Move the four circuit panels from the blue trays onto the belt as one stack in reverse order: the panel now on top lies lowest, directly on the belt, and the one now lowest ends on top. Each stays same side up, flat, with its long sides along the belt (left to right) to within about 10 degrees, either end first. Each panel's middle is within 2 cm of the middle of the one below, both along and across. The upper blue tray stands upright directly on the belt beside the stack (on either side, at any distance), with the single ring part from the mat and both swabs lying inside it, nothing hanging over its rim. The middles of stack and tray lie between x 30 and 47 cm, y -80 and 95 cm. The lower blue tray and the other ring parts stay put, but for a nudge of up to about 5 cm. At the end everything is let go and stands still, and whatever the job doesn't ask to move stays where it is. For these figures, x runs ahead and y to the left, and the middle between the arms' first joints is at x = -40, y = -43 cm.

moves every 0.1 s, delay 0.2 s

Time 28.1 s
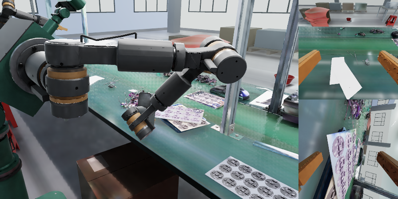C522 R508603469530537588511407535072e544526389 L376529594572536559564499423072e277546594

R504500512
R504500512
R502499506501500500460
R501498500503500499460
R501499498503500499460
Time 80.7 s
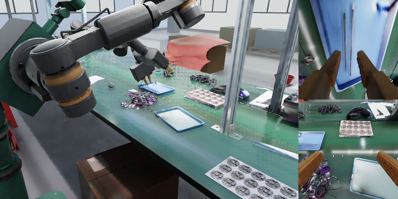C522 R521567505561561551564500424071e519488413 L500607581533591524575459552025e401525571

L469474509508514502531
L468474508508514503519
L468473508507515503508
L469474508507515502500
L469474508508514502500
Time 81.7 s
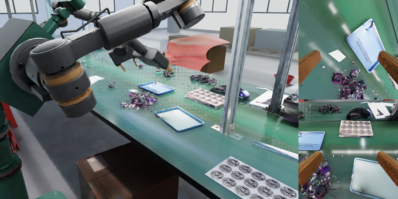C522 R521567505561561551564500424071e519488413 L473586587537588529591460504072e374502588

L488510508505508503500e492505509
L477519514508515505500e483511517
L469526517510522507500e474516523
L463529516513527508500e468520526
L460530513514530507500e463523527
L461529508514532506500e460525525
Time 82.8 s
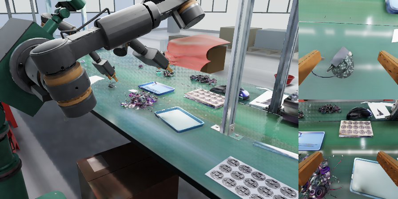C522 R521567505561561551564500424071e519488413 L443607595548582530560494420072e346519606

L495502499502503500500e494504502
hold
hold
hold
hold
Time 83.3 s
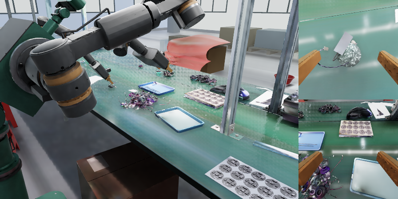C522 R521567505561561551564500424071e519488413 L439609594552581529549500413072e340523608

L501505501500500500486
L503511502500501500486
L503514501500500500494
L502514501
L502514501
L502509501
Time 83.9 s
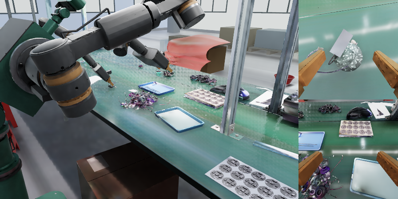C522 R521567505561561551564500424071e519488413 L440613594552580529549500413059e341525609

L500504500500500501467
L500501500500501501467
L500500500500501500476
L500500500500500500486
L500500500500500500486
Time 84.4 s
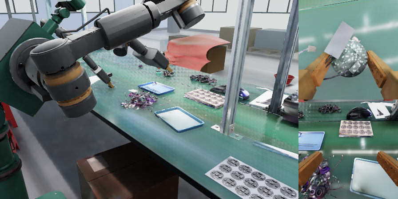C522 R521567505561561551564500424071e519488413 L441617594551581528548500412041e343526609

L500500501500500500486
L505482499
L511464498
L524465497500501499490
L534472496
L537475496501501499490
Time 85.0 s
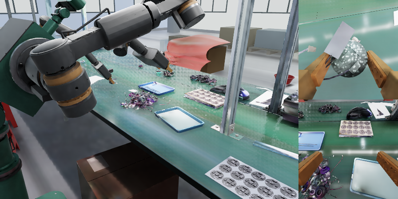C522 R521567505561561551564500424071e519488413 L444608594551581528548500412041e344521607

L538476495501502499490
L537476494500502499490
L537476494500502499490
L537476494501502500490
L537476494501502500490
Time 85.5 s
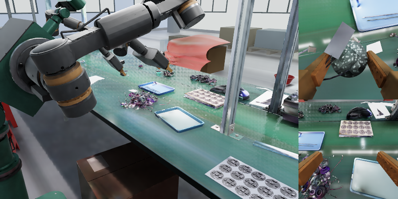C522 R521567505561561551564500424071e519488413 L463595591553580527546500411041e358513601

L522486496
L506497499
hold
hold
L503502501e502502500
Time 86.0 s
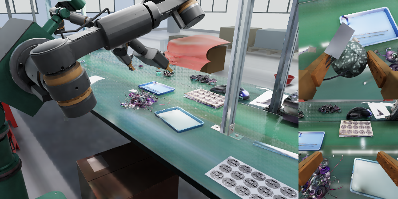C522 R521567505561561551564500424071e519488413 L476587589554580526543500410041e367511596

L512506502e510506497
L523512501500501501490e520511493
L532517501e529516488
L539521499500501501490e534521484
L543524496500502501490e537525480
L544526493500502500490e537528477
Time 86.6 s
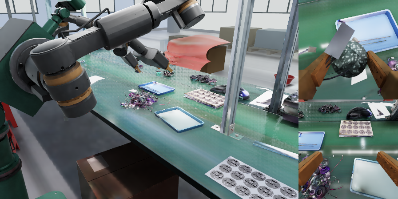C522 R521567505561561551564500424071e519488413 L487592591554580526543501410041e376516592

L543525491500502500490e535530474
L540524488500503499490e532530473
L536521486e527528474
L528518487500501499490e522525476
L521512491500501498490e514518482
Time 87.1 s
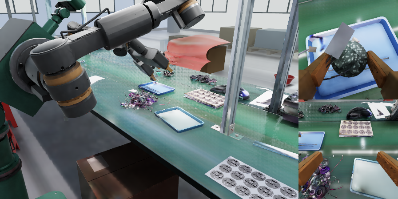C522 R521567505561561551564500424071e519488413 L510604587556580524539501408041e394530580

L512508493e508511490
L504504497e503504496
hold
hold
hold
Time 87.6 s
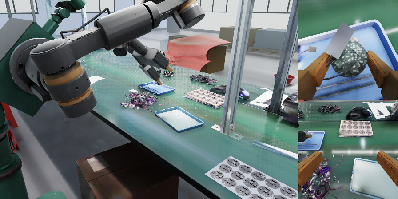C522 R521567505561561551564500424071e519488413 L518609583557579523538500408041e401538573

hold
L500506500
L500512500
L499514500
L499514500
L499510501
L500505500500500500518
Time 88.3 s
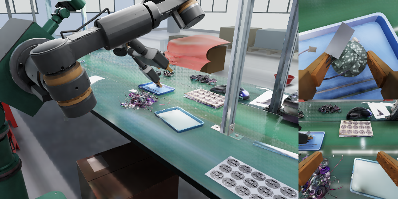C522 R521567505561561551564500424071e519488413 L518613584557579523538500407041e401540573

L500501500500500500518
L500500500500500500511
hold
hold
hold
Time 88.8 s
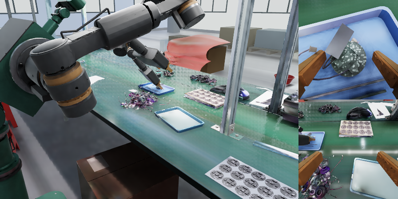C522 R521567505561561551564500424071e519488413 L518615584557579523538500407058e401539573

L494478496
L489456493
L479452492500501499514
L468458494500500499514
L462463495500500500506
L462463495
L461464492
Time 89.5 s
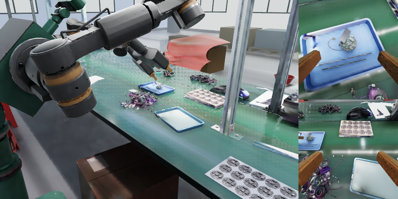C522 R521567505561561551564500424071e519488413 L506597579557579523538499407072e392523581

L461463493
L478479497
L496494500
hold
hold
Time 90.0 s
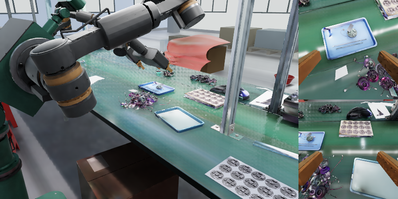C522 R521567505561561551564500424071e519488413 L490581576558579523537499407072e378508588

hold
hold
hold
hold
hold
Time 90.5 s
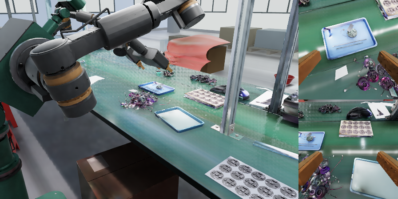C522 R521567505561561551564500424071e519488413 L490581576558579523537499407072e378508588

hold
hold
hold
hold
hold
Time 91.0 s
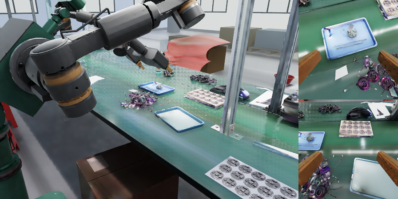C522 R521567505561561551564500424071e519488413 L490581576558579523537499407072e378508588

done
